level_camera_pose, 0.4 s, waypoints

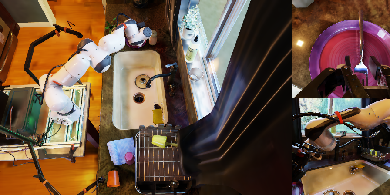R -66 1227 1207, -26 77 58, 91 -1 42, 36. Camera 1284, 1 89 46, 100 -2 0
R483807552474577558591499542036

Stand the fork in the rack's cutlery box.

R483815560473576559591501541036
